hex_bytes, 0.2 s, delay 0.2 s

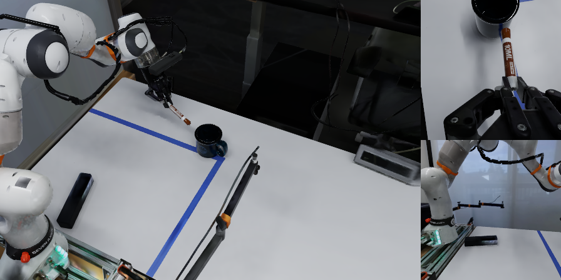R -162 972 1044, 34 89 -31, -63 -3 -78, 17. Camera 1123, 0 75 66, 100 0 0

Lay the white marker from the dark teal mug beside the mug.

6EB80C8FD7EB8F9803FFD
